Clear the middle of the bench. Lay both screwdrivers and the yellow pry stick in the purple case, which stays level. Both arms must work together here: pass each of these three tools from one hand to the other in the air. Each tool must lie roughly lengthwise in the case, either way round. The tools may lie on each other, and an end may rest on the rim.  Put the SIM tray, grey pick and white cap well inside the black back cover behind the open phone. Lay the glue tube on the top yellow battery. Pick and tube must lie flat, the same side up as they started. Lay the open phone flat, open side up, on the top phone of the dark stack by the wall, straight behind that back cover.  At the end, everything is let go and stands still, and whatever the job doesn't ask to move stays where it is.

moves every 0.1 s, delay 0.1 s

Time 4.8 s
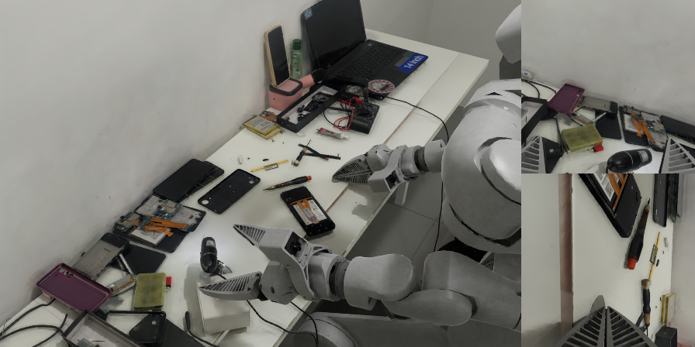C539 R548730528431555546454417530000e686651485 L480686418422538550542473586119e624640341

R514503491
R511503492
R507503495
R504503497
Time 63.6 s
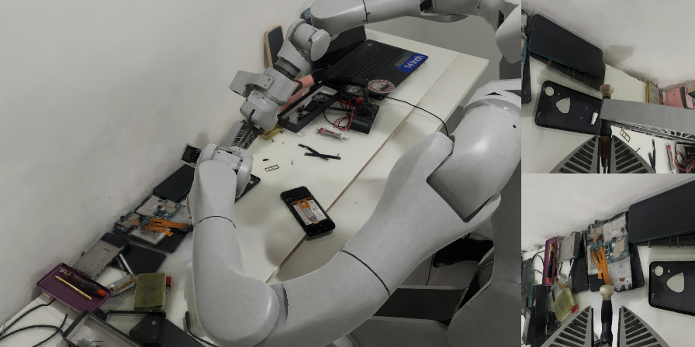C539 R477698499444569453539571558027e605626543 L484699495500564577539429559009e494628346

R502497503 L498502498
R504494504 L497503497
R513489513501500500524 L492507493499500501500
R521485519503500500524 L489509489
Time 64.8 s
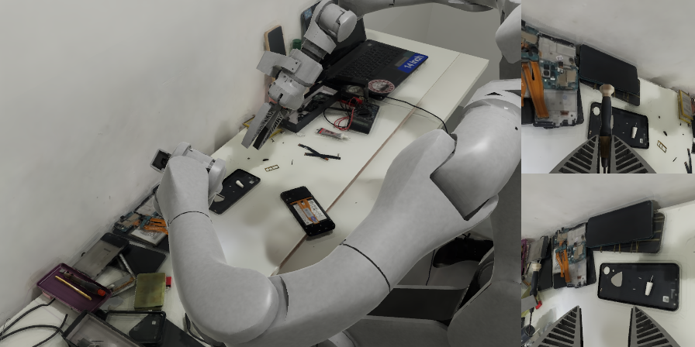C539 R496698520446578468542557570050e621621545 L464699480493573568545442568009e494621343

R519508517505501498500 L487503486496500502500
R522508523507501498500 L482503481494501503500
R526510528508501497500 L473499477493500504500
R517507517505500498500 L482498485496500503500
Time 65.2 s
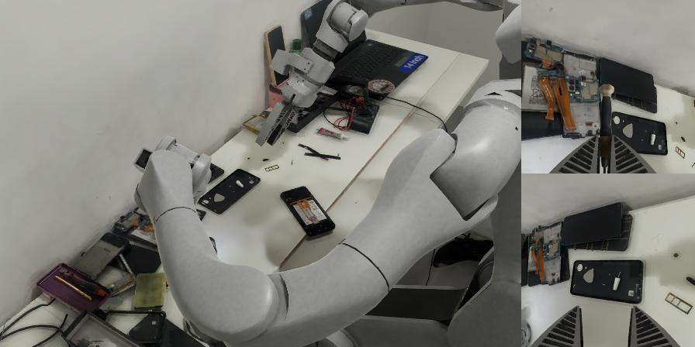C539 R504701528448582476544550574050e627621545 L458700474491577563547448571009e494619343

R517506517506500499500 L483498485496500503500
R522508523508501498500 L478500480494501503500
R526509527508502498500 L472500477493500504500e498498503
R517506518505501498500 L481499486496500503500e499501502
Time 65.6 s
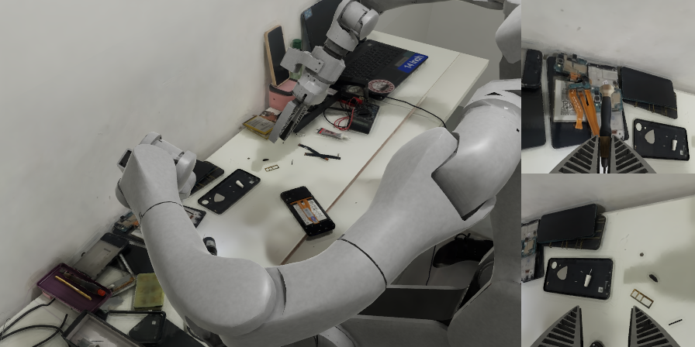C539 R512704536450585484546541579050e633620544 L449699467487581557549455575009e493617344

R517507518505501498500 L485502486496501502500
R522509523508501498500 L480505481494501503500
R526510526508501498500 L475502480493500504500
R526510526508501498500 L475502480493500504500
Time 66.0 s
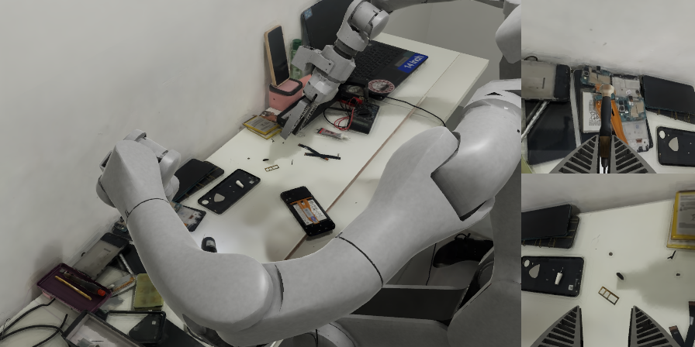C539 R519707545452587493547533582050e639619542 L441701461484584552550462578009e492616345

R527510526508501497500 L473502480493501504500
R520508518505501498500 L480501485495501503500
R513505511503501499500 L488500491497500502500
R509503508503500499500e503512498 L493501493
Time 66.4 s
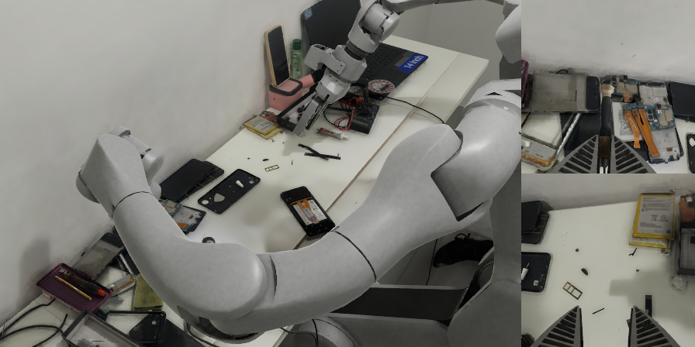C539 R527710552455589499549526583050e643619541 L433701455481587546552469580009e491615347

R507500511504500500500e506520495 L493502493498500501500
R521519503501501497500e511524492 L493502493497501501500
R530529499500501495500e513520491 L493502493497501501500
R530529499500501495500e512515492 L492501493
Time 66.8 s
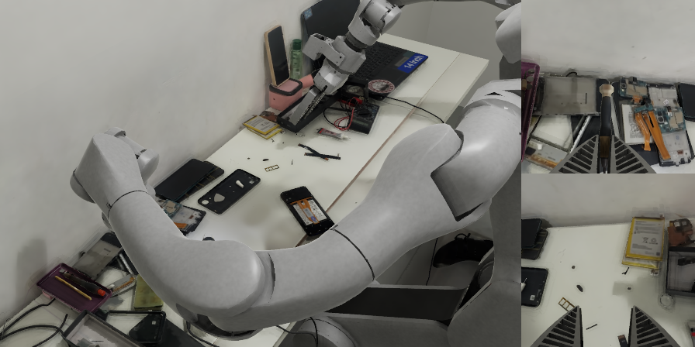C539 R524704558451587505548522585050e645622540 L430702452480588544552472581009e490615348

R533531503502501494500 L487503490497500502500
R533528509503501494500 L484505487495500502500
R532525512504501494500 L482505485495501502500e495491508
R530523514505501495500 L479504484495501503500e495490508
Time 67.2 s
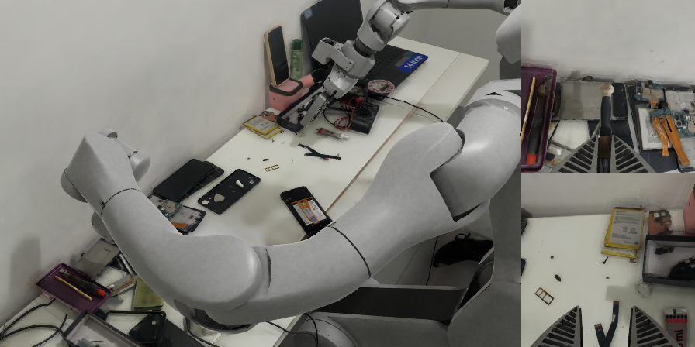C539 R533709563454588511550515585050e649626537 L425705447478590538553478582009e489614350

R530521516505501496500 L473501482494500504500
R532523515504501495500 L472506480493500504500
R533525514504501495500e512515489 L473509481493500503500
R521516508503500497500e507521490 L483505489496500502500
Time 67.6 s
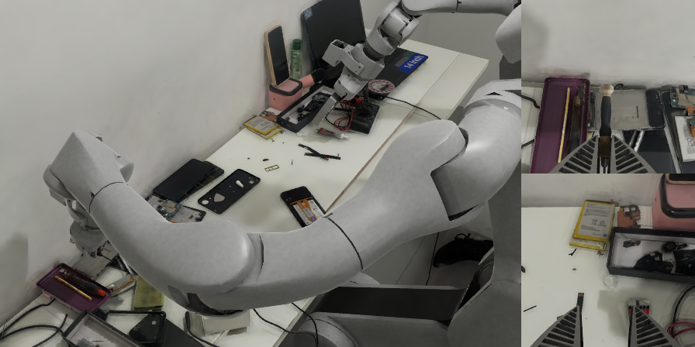C539 R541712573456588521551505586050e654628534 L413708439472591530553489584009e487612354

R518517501501501497500 L486503491496500501500
R511508505 L485506488495501501500
R509505506502500499500e500521492 L485505489496501502500e496490509
R508505505e498526491 L489503492497500502500e497490506
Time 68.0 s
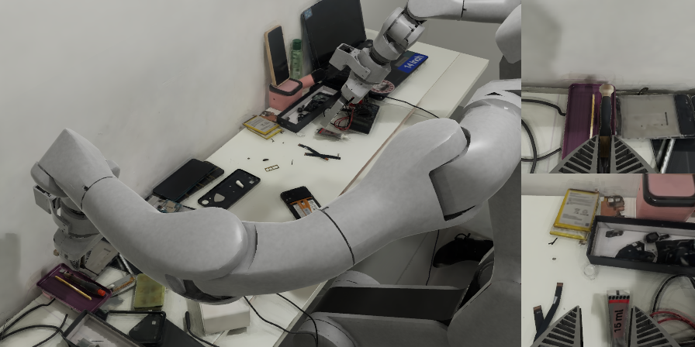C539 R547717575459589523551501586050e655634531 L409712435472593525555494584009e485611358

R503502503501501500500 L485496493498499502500
R500498504 L490497496
R500498502 L495500497
Re496512496 L496501496499501501500
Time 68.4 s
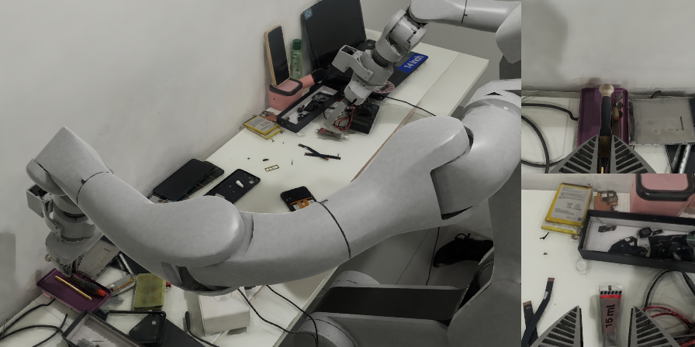C539 R548717575459588524552501586050e655640529 L404711433470592523554497584009e484609360

Re495513496 L496502495498500501500
R497498500 L496502496e498492504
R497497502 L495501495498500501500e498491505
R498498502 L491494498
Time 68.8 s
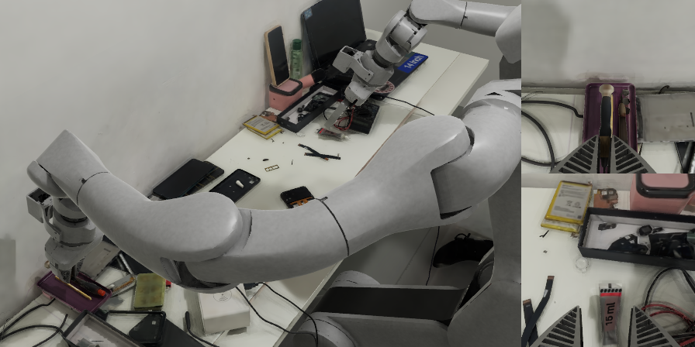C539 R548717575460588524552501586050e654642528 L403713431469593520554500584009e484608361

L493497498
L496500497
R502501500 L498499499
R501501500
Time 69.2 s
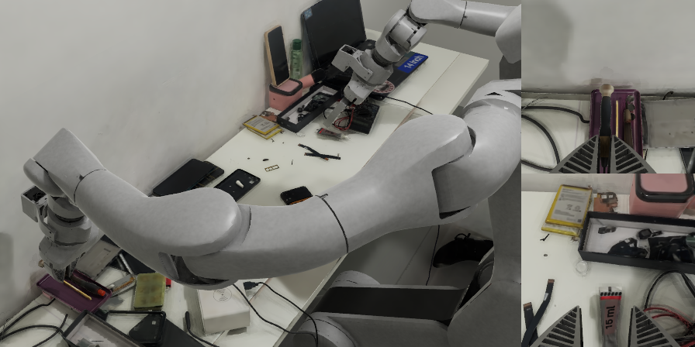C539 R548717575459588524552501586050e654642528 L401713430468593521554500584009e484607362

hold
hold
R496516506500498500491 L500506499
R492532511500497500491 L500513499499501500500
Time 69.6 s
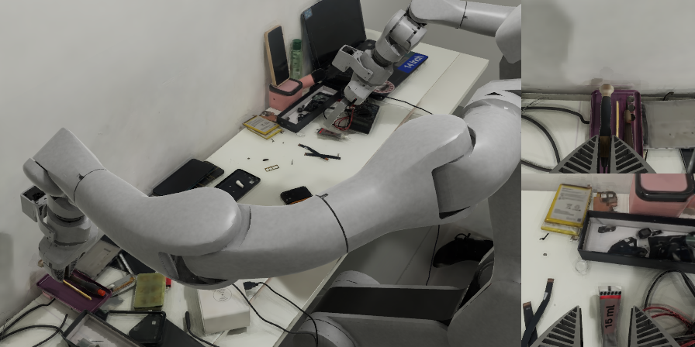C539 R548721576460589523550500586047e653643528 L401713430468592521554500584009e484607362

R489522511500499501495 L500518499
R488508509 L501519500500501500500
R491503505 L501516500
R494502503 L502514499500501499500
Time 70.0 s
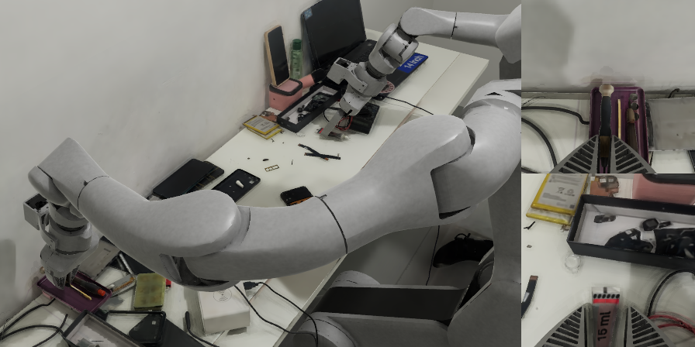C539 R546728579460589523549500587041e651646528 L401719430468592521555500583009e483609363

R496500502 L501510499
R497499501e498505498 L501508499
R498499501500500501489e498505498 L501505500499501500509
R499499501500500501489 L501503499499501500509
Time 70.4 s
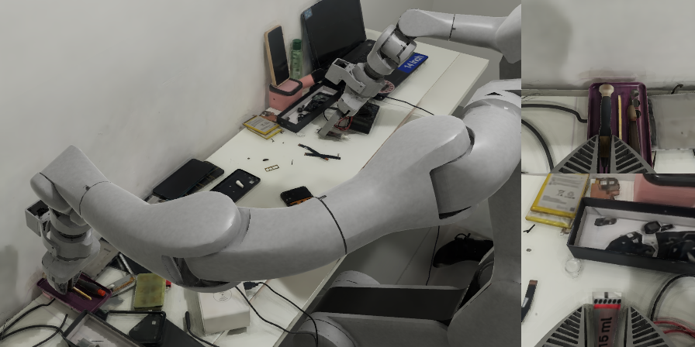C539 R544728579459588523549500587036e650647528 L401722430469593521556500583011e483610364

R501501499499500500481 L501501500500500500507
R501501499499500500488
R500496499500500500494 L500492499e500491499
R500492499 L501485500e500488498
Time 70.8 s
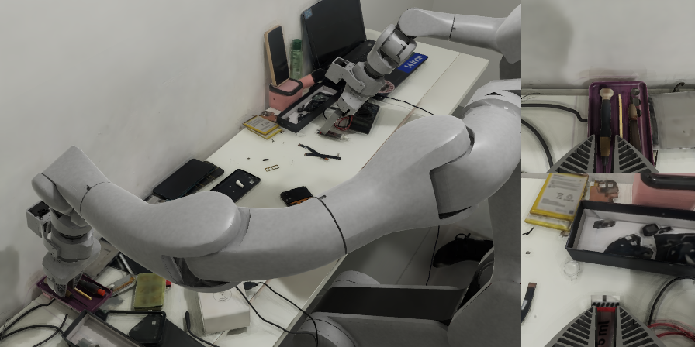C539 R544728579459588523550501587018e650647528 L402723429470593520556500583016e483608363

R501481499 L497458501
R501472500 L501443499
R501482501 L501461497
R501494501 L499485498
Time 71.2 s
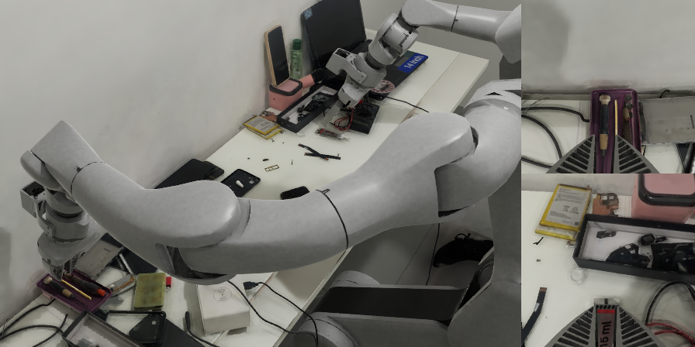C539 R545720579459588523550500587018e650645529 L402707430469593521556500583016e484603361

R499497501 L501499498
R499498501
R499498501
hold
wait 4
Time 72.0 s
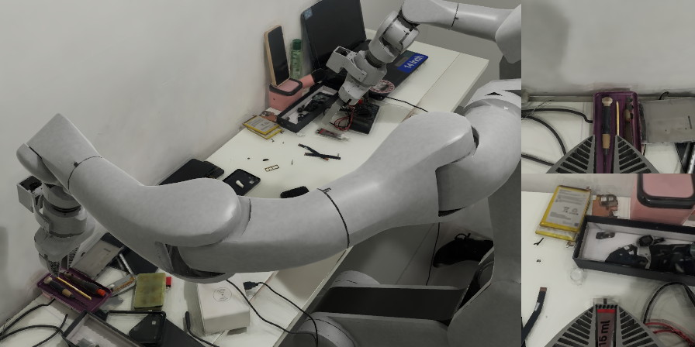C539 R544720579459588523550500587018e649644529 L402706429469593521556500583016e484602360

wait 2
R500500500500500500534
R500500500500500500534
R510495494500500500520
R520490488
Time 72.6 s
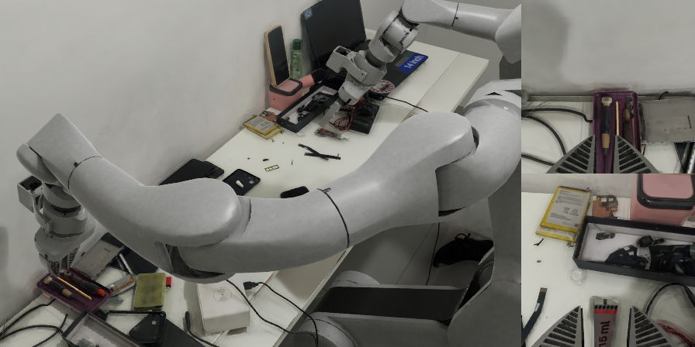C539 R544716580457587524550500587049e651644529 L402706429469593521556500583016e484602360

R521503486
R514513489498500497500
R505507495
R502504497
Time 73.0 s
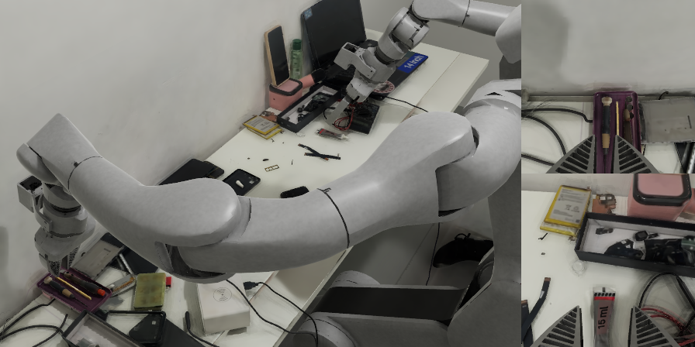C539 R549716577459588524550500587050e654643527 L402706429469593521556500583016e484602360

R501504497
R501503497
R501502499
hold
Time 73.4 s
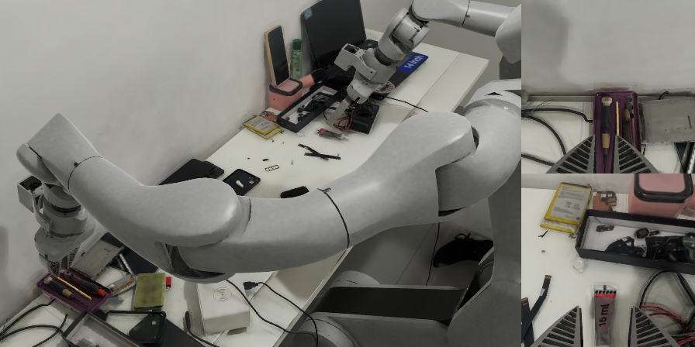C539 R549717576459588523550500587050e654643527 L402706429469593521556500583016e484602360

hold
hold
R493517503500501500491
R486533506500503500491
R483520510500503502495
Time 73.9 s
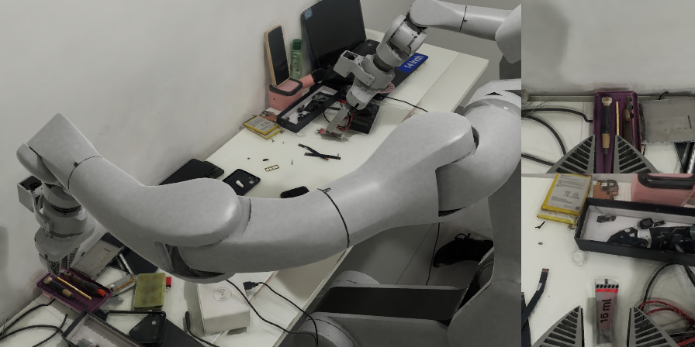C539 R549727575461589522551500586041e653645527 L402706429469593521556500583016e484602360

R485504512501502502500
R491502507
R494501505
R496499504
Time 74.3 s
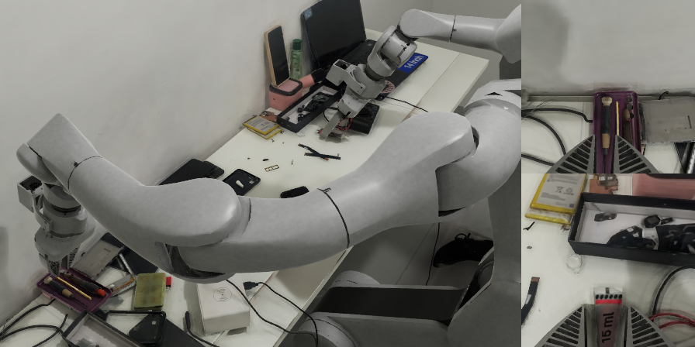C539 R545729578461589524552500585041e650647527 L402706429469593521556500583016e484602360

R497498503
R498498502500500501489
R499498502500500501489
R500499502501500500481
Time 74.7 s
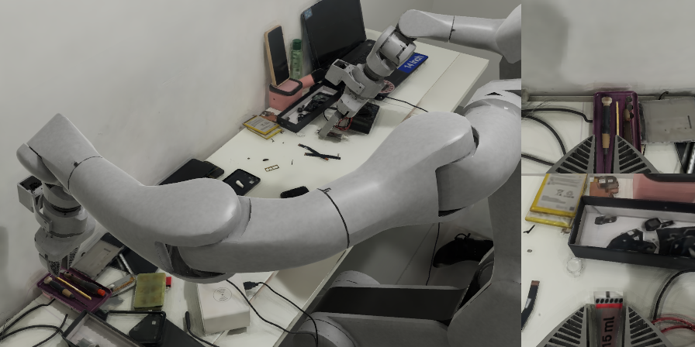C539 R544729578460588523552501585029e650648527 L402706429469593521556500583016e484602360

R501499503501500500488
R500494501500500500491
R499490500500500500491
R500480501500500500491
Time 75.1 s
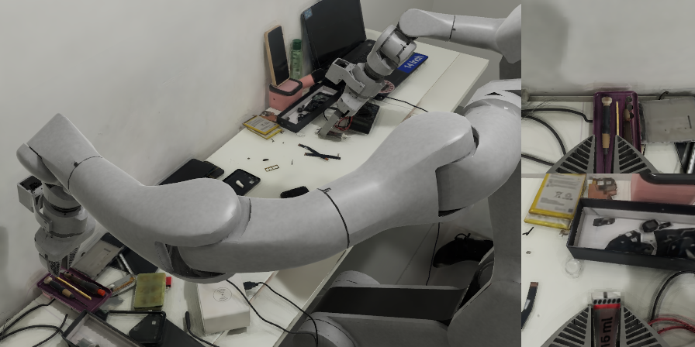C539 R545727578460589524552501585026e650647528 L402706429469593521556500583016e484602360

R499470501
R500480501
R500493500
R500498499
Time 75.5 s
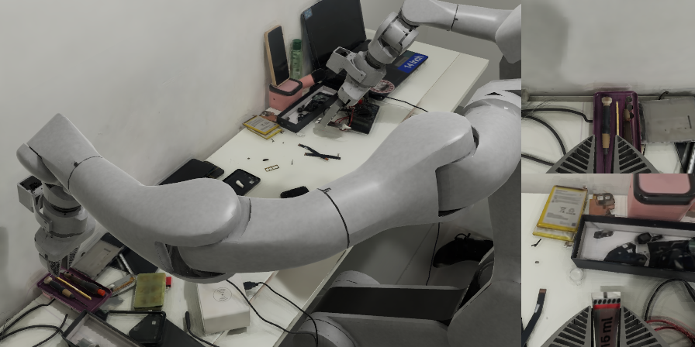C539 R545720579460588524553501585026e650644529 L402706429469593521556500583016e484602360

hold
hold
hold
hold
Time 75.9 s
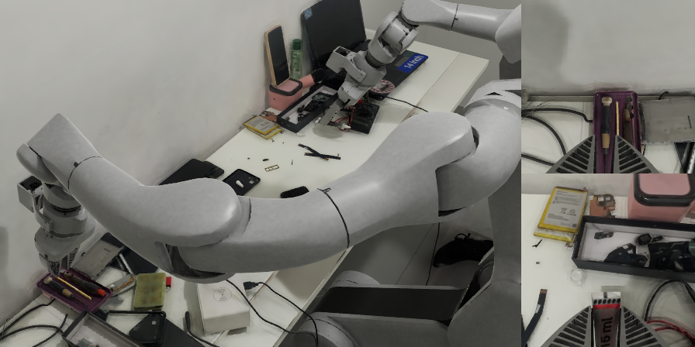C539 R545720578460588524552501585026e647645530 L402706429469593521556500583016e484602360

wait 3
R486500504
R471499507
R449488516501502502490
R435483520502503503490
R427482520501503504490
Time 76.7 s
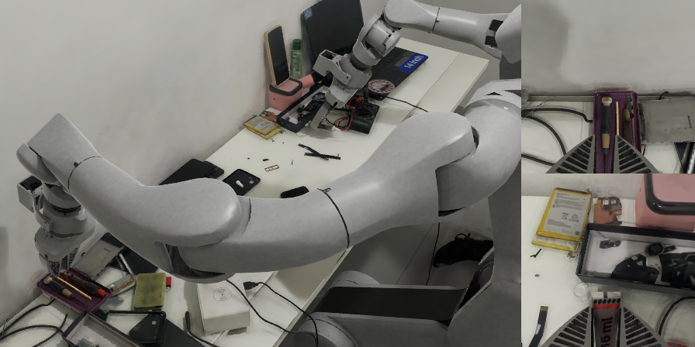C539 R532723581463590524554500584026e636648532 L402706429469593521556500583016e484602360

R427482519501502503490e431495509
R428483520501502503490e433487507
R500500500500500500490
R500500500500500500490
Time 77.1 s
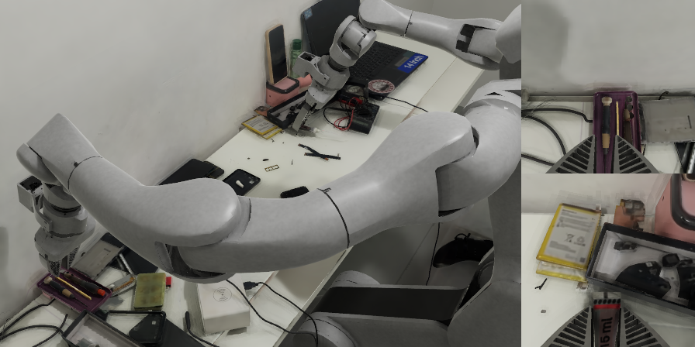C539 R523722580462590521553503585026e624651532 L402706429469593521556500583016e484602360

R511514507502501496490
R500510500
R497497502
hold
